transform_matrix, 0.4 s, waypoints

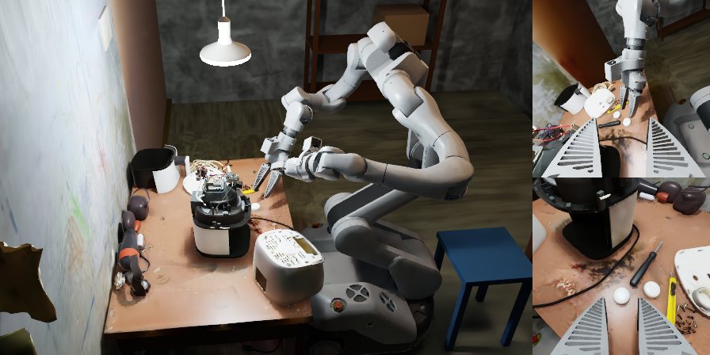R 418 -25 70, 47 33 -82, 57 -82 0, 52. L 353 137 265, 27 -77 -58, -91 1 -42, 83. Camera 583 1626 1269, -9 -82 -56, -99 11 0
right matrix: 0.675 0.572 0.467 0.418 0.470 -0.820 0.326 -0.025 0.569 0.000 -0.822 0.070; gripper: 0.052
left matrix: -0.331 -0.906 0.265 0.353 -0.640 0.009 -0.769 0.137 0.694 -0.424 -0.582 0.265; gripper: 0.083

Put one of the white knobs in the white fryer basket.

right matrix: 0.676 0.570 0.467 0.445 0.468 -0.821 0.326 -0.009 0.569 -0.002 -0.822 0.026; gripper: 0.054
left matrix: -0.330 -0.906 0.264 0.353 -0.639 0.010 -0.769 0.137 0.694 -0.423 -0.583 0.264; gripper: 0.085
